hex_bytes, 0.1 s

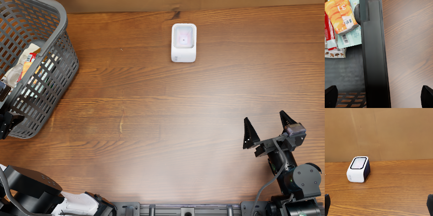R 235 712 218, -23 3 97, 96 16 22, 101. L -445 654 233, 15 86 49, 86 12 -49, 80. Camera 915, -5 94 33, 100 5 0

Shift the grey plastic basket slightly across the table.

8008008008008008000177FC7FA8068107FE8093FF
